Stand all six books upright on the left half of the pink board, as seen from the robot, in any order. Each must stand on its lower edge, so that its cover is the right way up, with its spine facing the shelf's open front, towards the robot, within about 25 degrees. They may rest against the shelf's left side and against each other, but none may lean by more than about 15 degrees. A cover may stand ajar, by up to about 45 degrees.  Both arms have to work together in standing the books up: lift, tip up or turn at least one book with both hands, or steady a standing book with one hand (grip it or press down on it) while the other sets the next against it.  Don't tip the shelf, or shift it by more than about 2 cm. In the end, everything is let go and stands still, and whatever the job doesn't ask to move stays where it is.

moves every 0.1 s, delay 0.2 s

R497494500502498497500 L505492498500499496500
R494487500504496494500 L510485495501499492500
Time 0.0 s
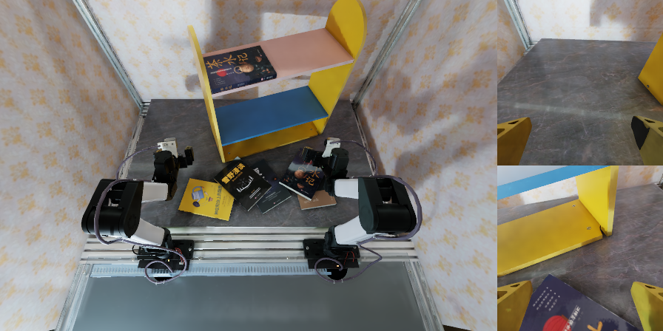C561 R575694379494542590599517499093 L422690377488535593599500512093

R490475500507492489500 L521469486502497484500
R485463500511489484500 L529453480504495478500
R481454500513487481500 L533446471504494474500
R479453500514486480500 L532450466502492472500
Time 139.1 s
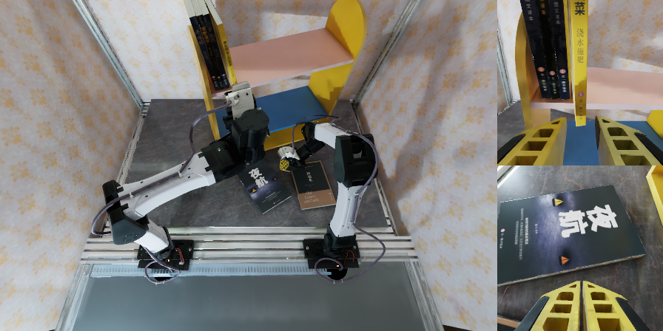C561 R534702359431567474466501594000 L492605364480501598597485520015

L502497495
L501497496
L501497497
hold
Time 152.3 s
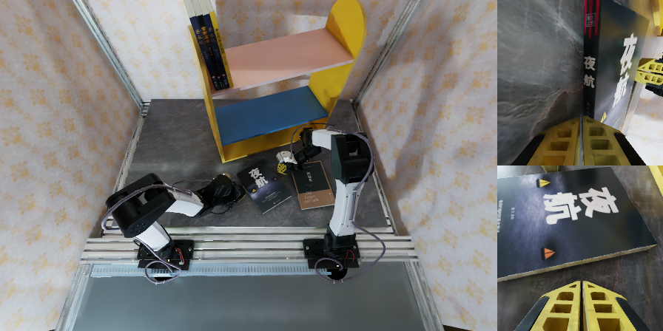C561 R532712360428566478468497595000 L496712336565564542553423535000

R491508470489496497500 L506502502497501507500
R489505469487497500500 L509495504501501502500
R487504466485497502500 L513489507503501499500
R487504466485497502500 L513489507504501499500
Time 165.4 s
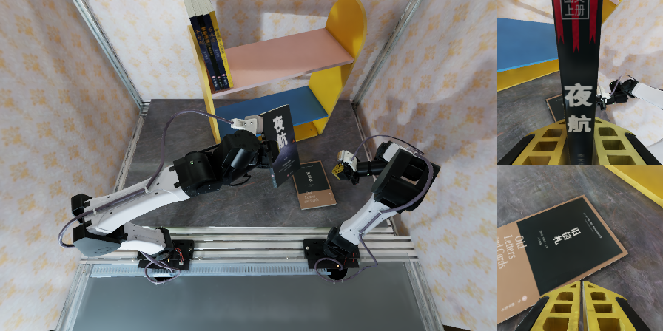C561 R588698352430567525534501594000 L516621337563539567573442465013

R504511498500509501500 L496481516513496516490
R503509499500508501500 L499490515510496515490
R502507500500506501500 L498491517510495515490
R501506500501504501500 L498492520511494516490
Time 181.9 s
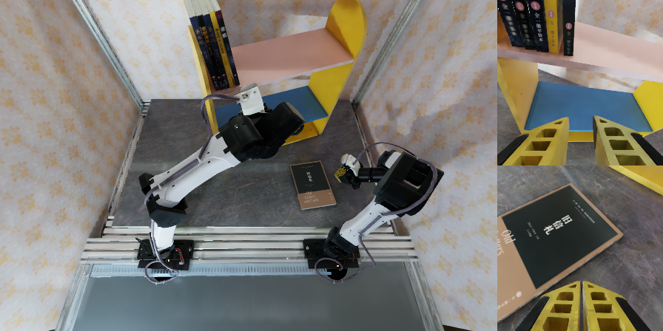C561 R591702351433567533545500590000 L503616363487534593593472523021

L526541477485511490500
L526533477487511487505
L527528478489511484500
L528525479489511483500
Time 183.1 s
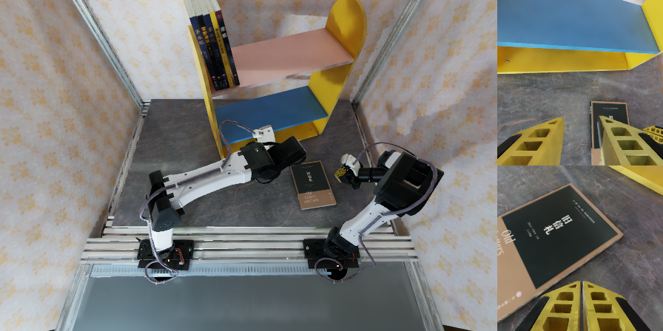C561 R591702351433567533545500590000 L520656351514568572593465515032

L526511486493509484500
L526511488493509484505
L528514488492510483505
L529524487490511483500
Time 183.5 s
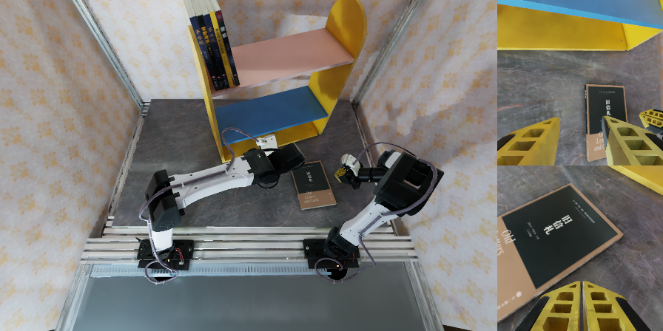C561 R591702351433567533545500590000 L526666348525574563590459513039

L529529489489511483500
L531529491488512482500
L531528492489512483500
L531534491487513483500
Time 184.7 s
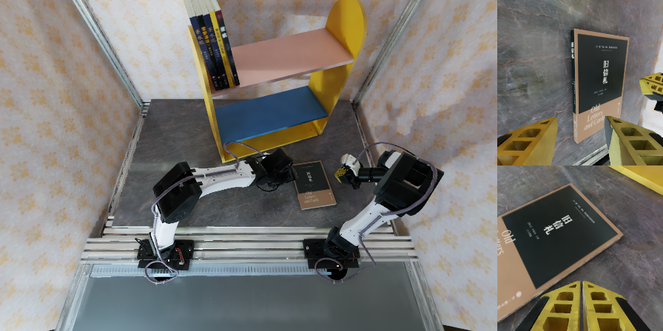C561 R591702351433567533545500590000 L539693343558578526578438513043

L510511492496507492500
L508511493496507492500
L507513494495507492500
L506513494495507493500
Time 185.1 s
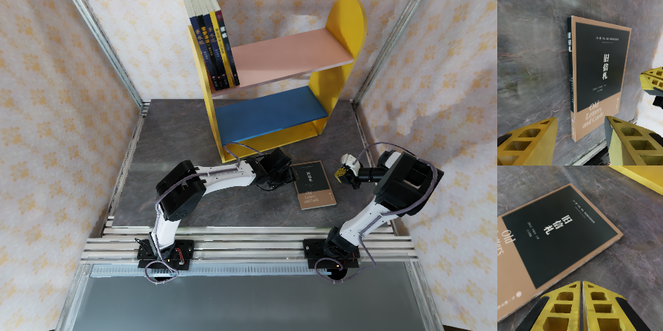C561 R591702351433567533545500590000 L541696343562576519575435513043

L506509493497506493500
L506506492499506494500
L506504493500505495500
L506503494500505495500
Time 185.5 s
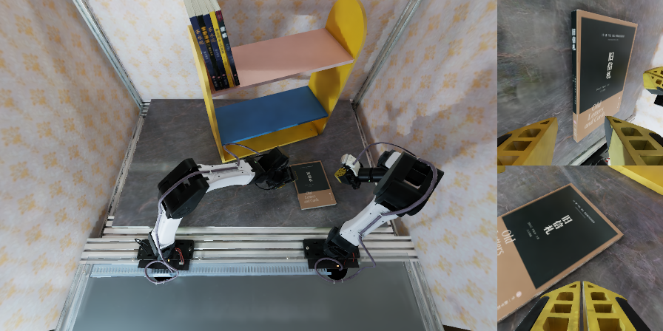C561 R591702351433567533545500590000 L541699343565575514574434515043

L506503494500504496500
L505503495501504496500
L505503496501503497500
L504502497501503497500
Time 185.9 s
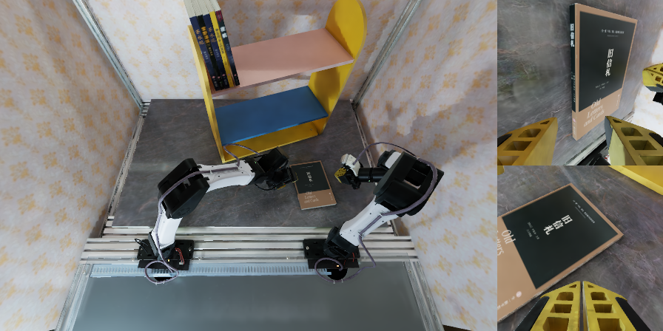C561 R591702351433567533545500590000 L542699342566574512573433514043

L504499498501502498500
L503498499
L502498499
hold
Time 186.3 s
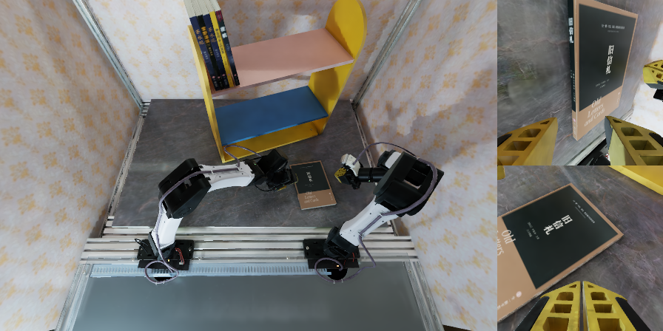C561 R591702351433567533545500590000 L542700341568572511571431513043

hold
hold
R500511497 L500515501500500500482
R501523493 L502529501500500500482
R501529493 L501538500500500500473
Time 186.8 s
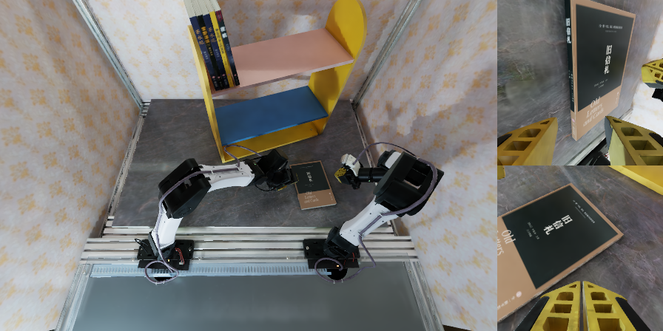C561 R591702351433567533545501590000 L543699341569572511571430512039

R504529497 L500540498500500501482
R506521503504499496500 L500528499501500499485
R507516505505499495500 L502516501502500498495
R506513505505499495500 L500515500
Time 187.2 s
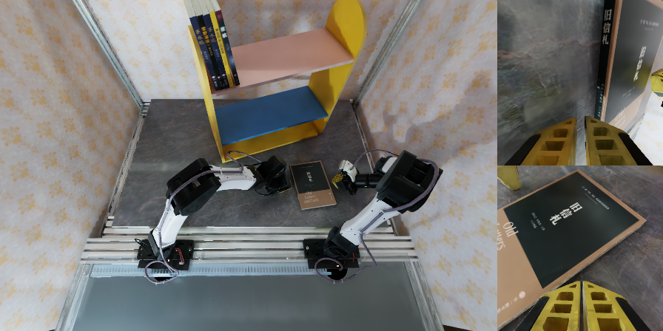C561 R589710347431566530545506589000 L542711341567573510572432513003

R505512504504499496500 L497519499
R504511504503499496500 L494523497
R504513503503499496500 L490527495498499504500
R504514503503499496500 L488530494498499505500
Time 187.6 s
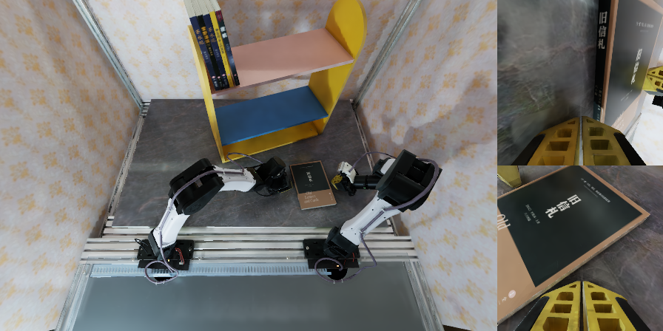C561 R590712348432566531545504589000 L544712342571569512568428510000

R503515503503499496500 L486533493497499507500
R503515502502499496500 L486536492496499508500
R502516501501499495500 L485538492495499509500
R501516501501499495500 L486539492495498510500
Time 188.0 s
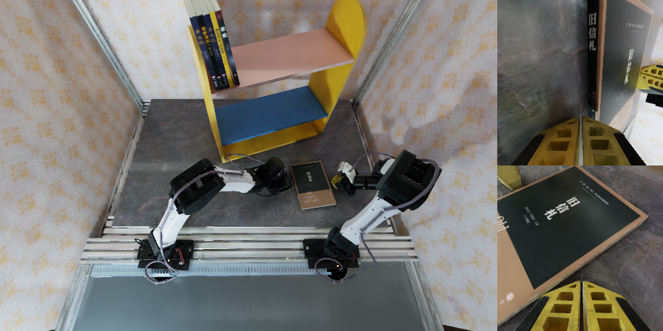C561 R589712348431564533546503589000 L545711343575565513565424508000

R499516500500498494500 L486540491494498511500
R499515499500498494500 L488539491494498512500
R499514498499498493500 L489538491493498513500
R489511488493497496500 L496527492492498515500
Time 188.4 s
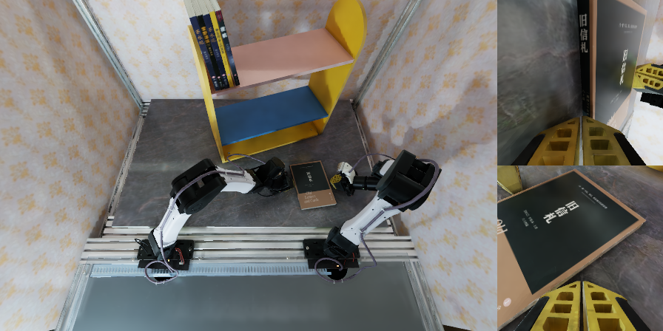C561 R588712349430562535546502589000 L547711343577563514562422506000

R482509479488495498500 L501519493492498517500
R482509479488495497500 L499518491492498517500
R481507478487495499500 L502510492495499510500
R478506476486495502500 L506502493498500504500
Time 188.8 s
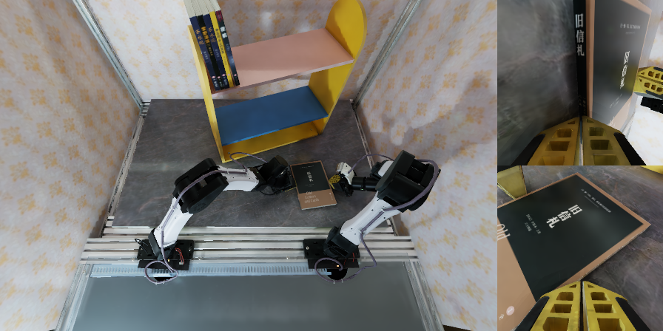C561 R587712348430562536547502588000 L549712344574566512566425509000

R476505475486495504500 L510497494500500501500
R474504474485495505500 L513493495501500499500
R473504473485494505500 L515490496502500498500
R473503473485494506500 L516488496502501497500
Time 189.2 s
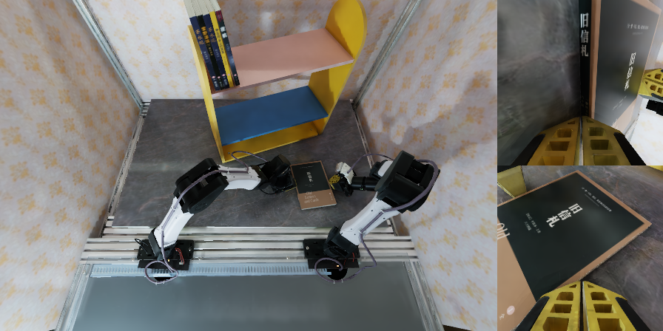C561 R587712348430563535547502588000 L549712344572569511568428510000

R471503472484494506500 L518485496503501496500
R470502471484494507500 L520483497503501495500
R469502470483494508500 L522480497504501494500
R467502469483494508500 L523478497504501493500
R468501469483494508500 L523478497504501493500
R468502469483494508500 L523478497504502493500
R468502469483494508500 L523478497504501493500
R468502469483494508500 L523478497504501493500
R468502469483494508500 L523478497504501493500
R468502469483494508500 L523478497504502493500
R468502469483494508500 L523478497504502493500
R468502469483494508500 L523478497504502493500
R468501470483494509500 L526465498506502486500
R467500471484495509500 L528452498508503479500
R464499469483495510500 L527446497510503475514
R461498467482494511500 L525440496511504470507
R460498467482494511500 L524437496511505469516
R458498467482494512500 L523437496510505469510
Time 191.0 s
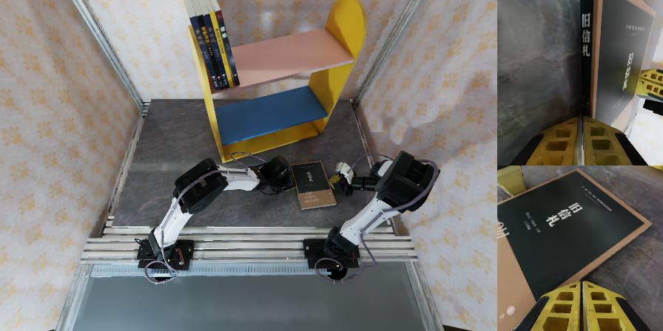C561 R587712348431563535547503588000 L548711344574566513565425510005

R459498467482494512500 L523434497510505470522
R458497467483494513500 L524434496510504471515
R460498468484494512500 L525435496509503474522
R462499469484494512500 L526437496508503476515
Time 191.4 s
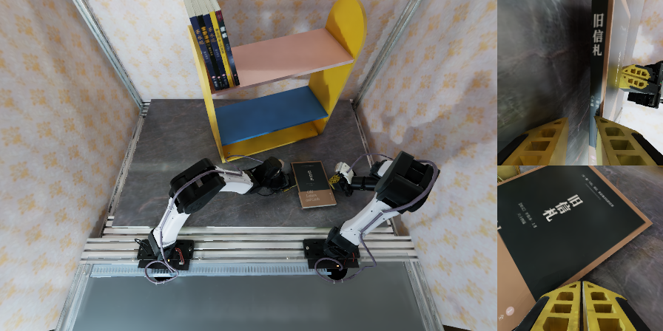C561 R587712348431564534547503588000 L547708343583555514554416507025

R463500470485495511500 L527437496508503477519
R464500472485495511500 L528438496507503478512
R467501474486495509500 L529442496506502480512
R471503476487495508500 L528451495503501485506
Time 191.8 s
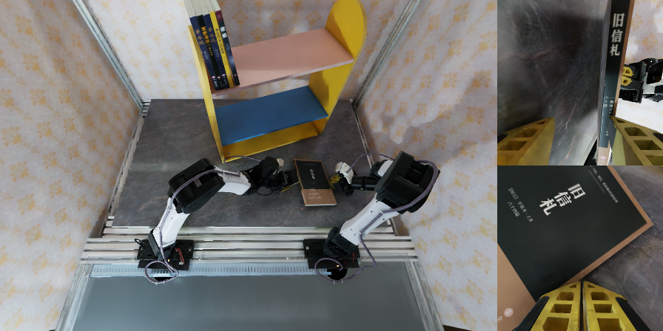C561 R587712348432565535547502588000 L548704344587547514546411506051

R475504478489495506500 L528459495501501489506
R479505481490495504500 L529464496500500492500
R482506483491495503500 L528474495498500496500
R485507485492495501500 L524490496495499502500
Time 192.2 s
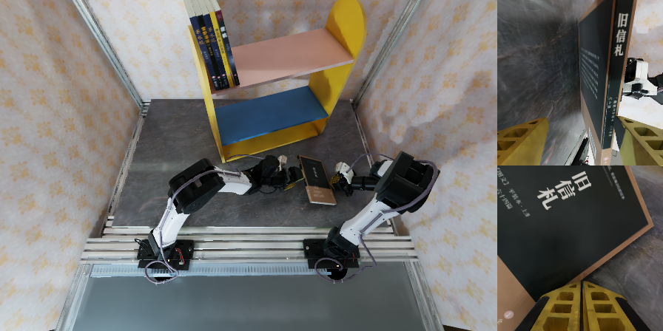C561 R587712348432565534547503588000 L553697344591538515538407504061

R493507490495496498500 L518501502494497505500
R497508493496497497500 L517502505494496506500
R498508493496497496500 L520484505498497501491
R498508494497497496500 L524468506501497497491
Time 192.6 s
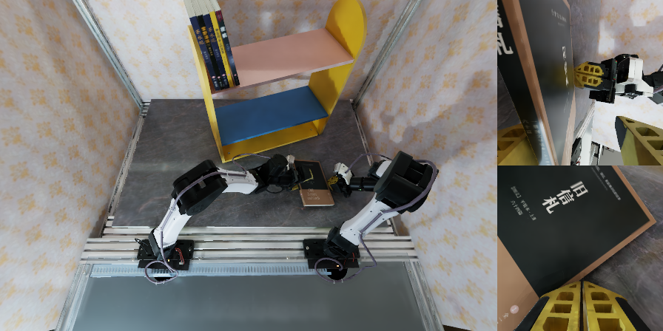C561 R585712347430564532546506589000 L559695343591539512539408506063

R498508494497497496500 L525458506503498493495
R499508495497497496500 L526449506505498490495
R500508495497497495500 L525445506505498489495
R500508495497497495500 L522450505505498490500
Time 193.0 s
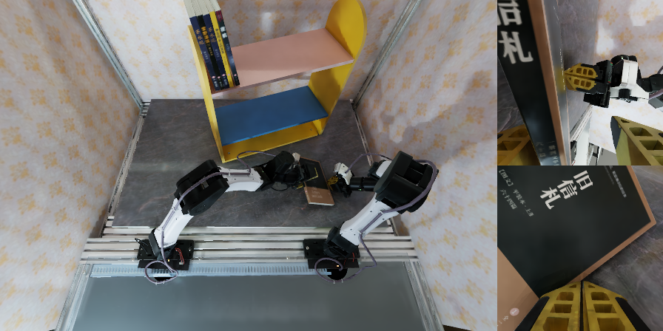C561 R585712347430564532546506589000 L564691343592539511538408506053

R501508496498497495500 L519455508504497492500
R502508497498497494500 L515462510502496495500
R502508497498497494500 L510480509500496501493
R502508497498497494500 L505499507497495508493
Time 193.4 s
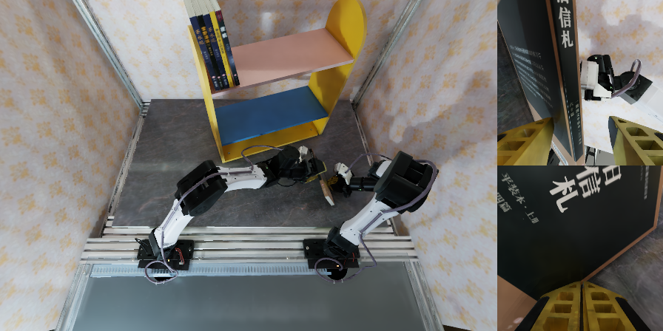C561 R585712347430564532546506589000 L569679345595530512530405500050

R502508497498497494500 L501516505495495514500
R502508497498497494500 L499526503494495517500
R502507497498498495500 L496527502495496518500
R502507497498498495500 L493525500496496519500
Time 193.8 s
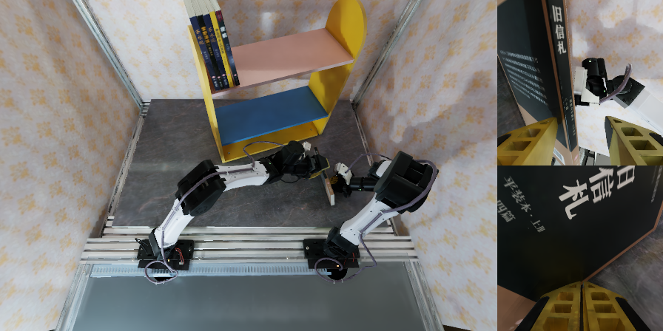C561 R585712347430564532546506589000 L571677346593534513534406502043

R502507497499497495500 L491521499496497519500
R502507497499497495500 L491519499497497518500
R502507497498498495500 L491518499497497518500
R502507497498498495500 L492519498497497518500
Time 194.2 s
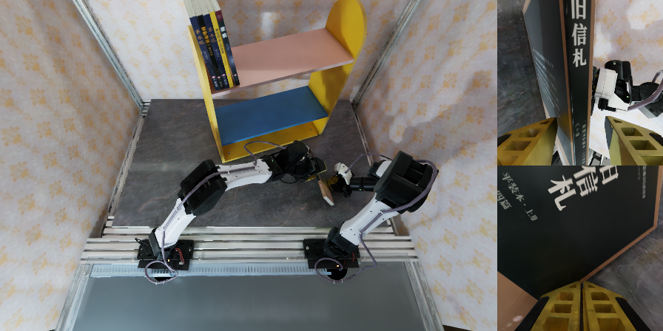C561 R585712347430564532546506589000 L569684346586549512548413508043

R502507497498498495500 L492519498497497518500
R502507497498498495500 L492517497498498518500
R511496502501498494500 L491517497499498517495
R519485507503499493500 L490516497500499516495
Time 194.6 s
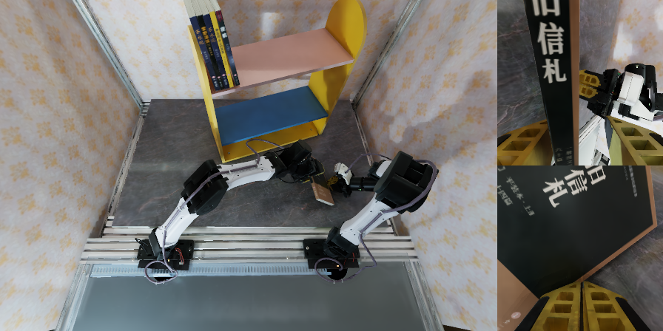C561 R585712347430564532546506589000 L567690346578562510561421511043

R519484508503499493500 L492512497501499512500
R521476509503499495500 L495505498502499508500
R519471506503500498500 L497499499502499505500
R519468505503500499500 L500495500502498503500
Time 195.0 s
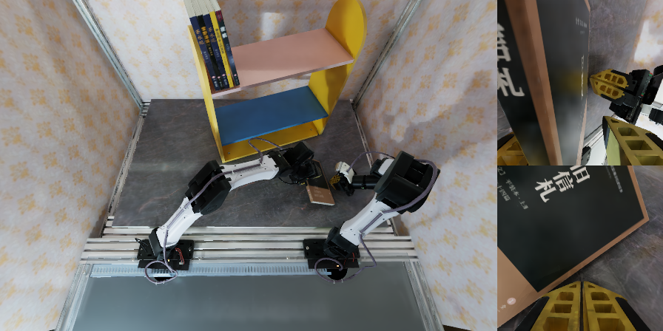C561 R588711347432567531545504589000 L565695345570571509570430513039

R513474503 L501494501502498502500
R506480501 L501493501502498502462
R502485501 L501494501502499501462
R502487502 L501496500501499501484
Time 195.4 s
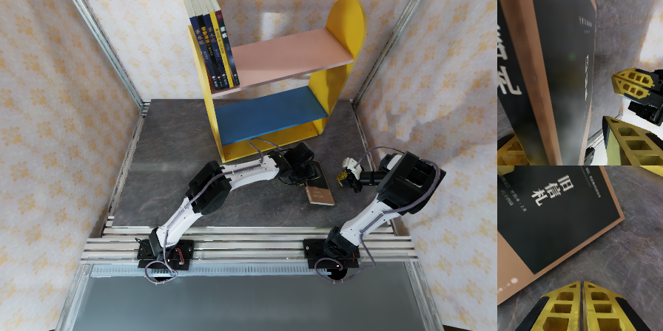C561 R593705349433568531545503589000 L564696345568573509572431512028

R503488504503500499500 L495506498499499503489
R504488505504500499500 L497503500500500502489
R504489505504500499500 L497503500500500501489
R503491504503501499500 L498498501
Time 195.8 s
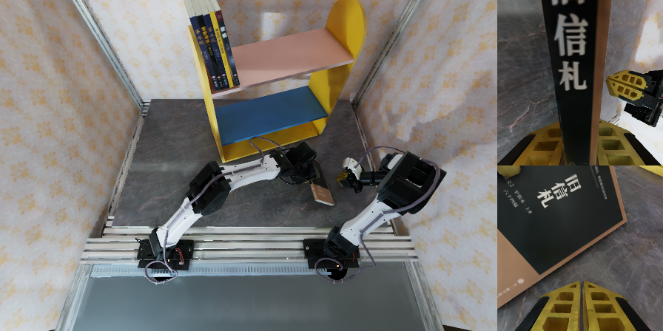C561 R593705348432567530544504590000 L565693345568572511571431512012

R500494502 L499494501
R499497501 L500490501
L501488501
L503487502
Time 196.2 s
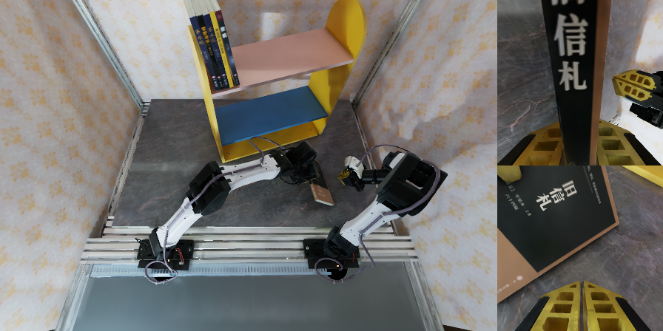C561 R594702349434568532544501590000 L565693345567573511572432512012

L505484502
L506482502
L507479502501500496490
L507480502501500496490
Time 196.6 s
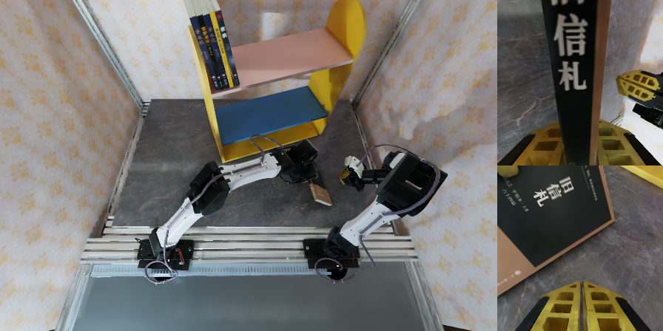C561 R594702349434568532544501590000 L563693345565576510575435513012

L509481503501501495490
L509483503501501494490
L509484502502501494490
L509484502502501494490
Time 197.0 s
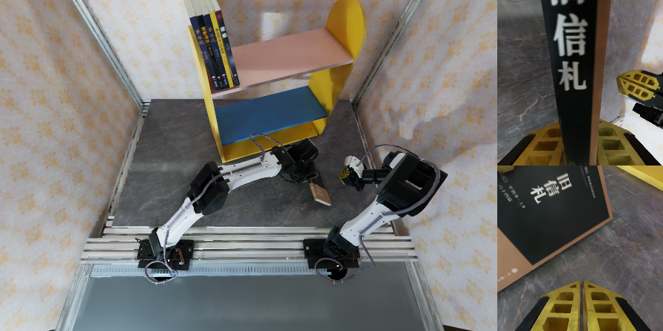C561 R594702349434567532544500590000 L563691345563577510576436513012

L509484502502501493490
L509484502502501494490
L509485503502501494490
L508485503502500494490
L507487503502500495490
L505491502501500496490
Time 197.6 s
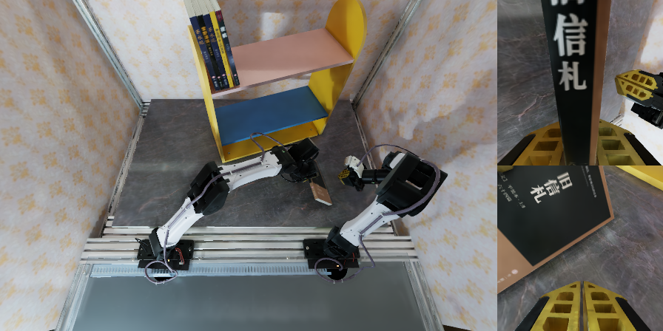C561 R594702349433567532545501589000 L563690345564576510575436513012

L504492500500500497490
L502494500
L501495499
L501495499
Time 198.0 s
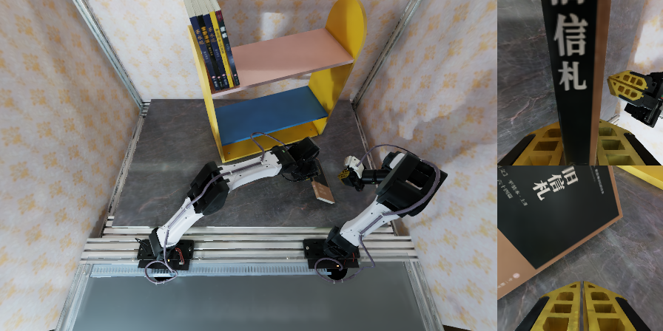C561 R594702349433567532545501589000 L565689346566575512574433512012

L500496499
L500496499
L500496499
L500496500
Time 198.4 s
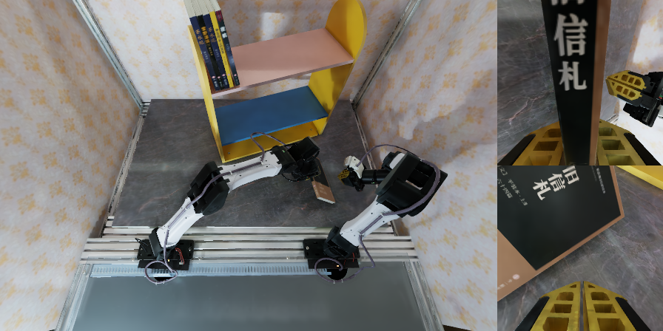C561 R594702349433567532545501589000 L565689346566574511573433512012

L500497500
L500497500
hold
hold
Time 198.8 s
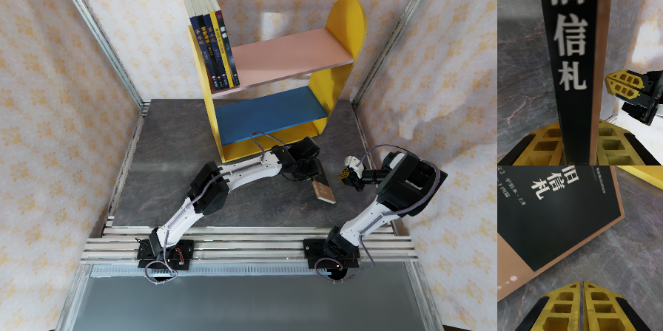C561 R594702349433567532545501589000 L565688346567574511573432512012

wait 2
L498494500504500501490
L498489500508501501490
L496477500516500502490
L494465500524501502490
L489452500529500503490
L484446501532500503490
L479444505533498504490
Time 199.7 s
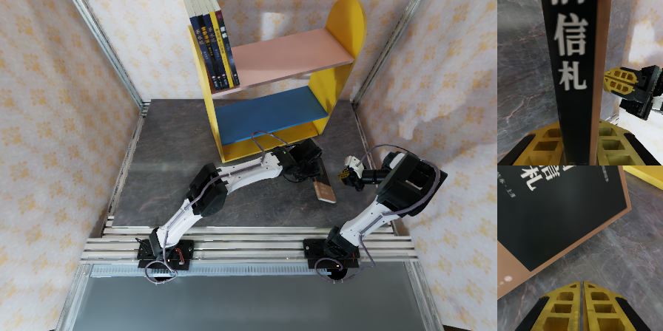C561 R594702349433567532545501589000 L566684344566573517573432504012

L475447508533497505490
L471448510533496506490
L467446511533495507490
L464442512533494507490
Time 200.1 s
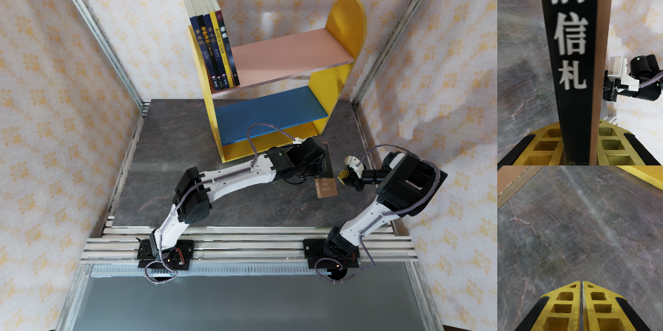C561 R594702349434567532545501589000 L562665342567566534573433484012

L461437512533493507490
L458437513532493508490
L455438514531492509490
L454442516529491510490
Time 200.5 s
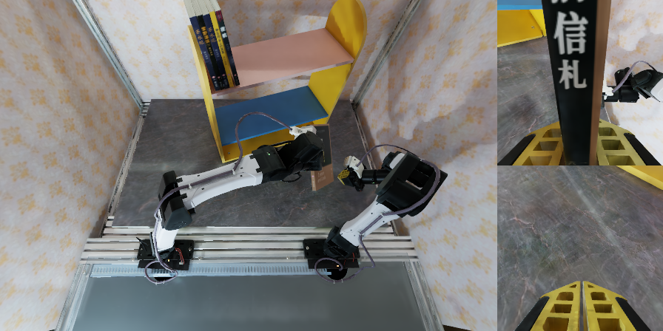C561 R594702349434567532545501589000 L554645343566554551574441467012

L453445517527490511490
L453446518526490511490
L451442519525490510490
L449436521525489509490
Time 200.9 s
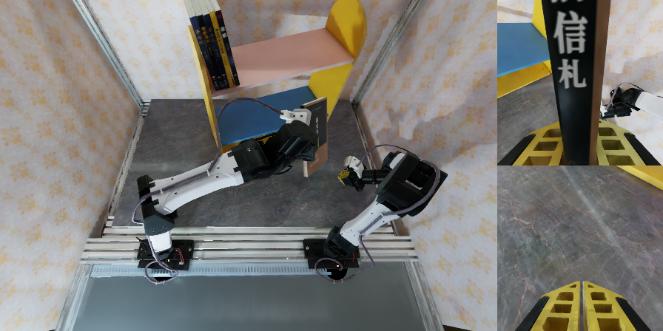C561 R594702349434567532545501589000 L544625345563541566576452456012

L448431522525488508490
L446430526524486508490
L446433527524486508490
L448437527523485509490
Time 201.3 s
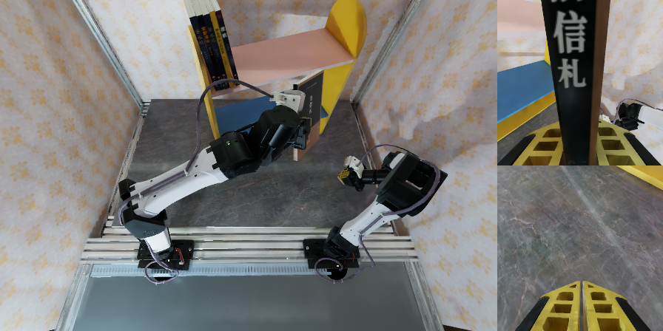C561 R594702349434567532545501589000 L534605348560527575579465450012

L450441527523484510490
L457441527523483509490
L465445527523481509490
L480471523516484509490
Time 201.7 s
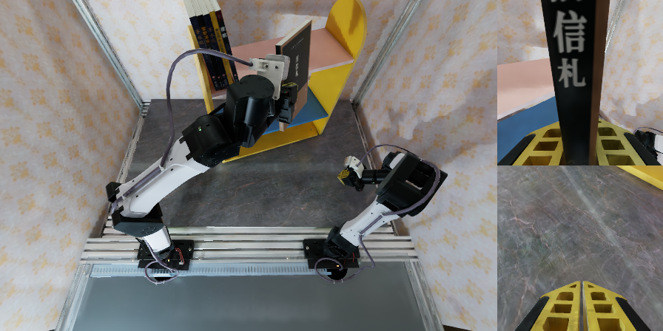C561 R594702349434567532545501589000 L521583354553509585584477450012

L497499522508488510490
L509520521502491511490
L511523519500493509490
L508519517499494507490
